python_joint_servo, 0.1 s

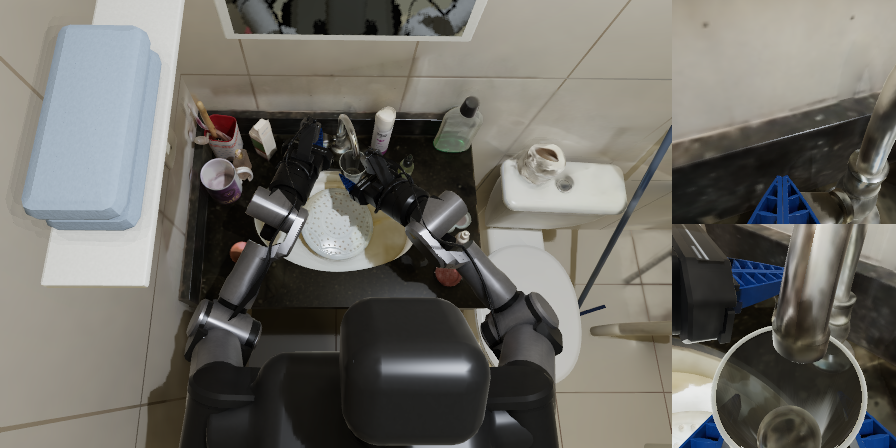R joints -37 -31 31 -96 142 -42 91, 533 2 65, 65 58 -50, 67 -74 0, 60. L joints -34 16 -17 -83 -171 -33 -105, 628 85 72, 90 -28 -34, -29 -96 1, 0. Camera 62 58 1097, 31 -1 -95, 0 -100 2
right.servo_j([-0.641, -0.538, 0.543, -1.679, 2.480, -0.726, 1.592])
right.gripper.move(0.060)
left.servo_j([-0.595, 0.282, -0.297, -1.454, -2.990, -0.572, -1.841])
left.gripper.move(0.000)

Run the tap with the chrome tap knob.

right.gripper.move(0.019)
left.servo_j([-0.591, 0.282, -0.302, -1.452, -2.989, -0.579, -1.839])
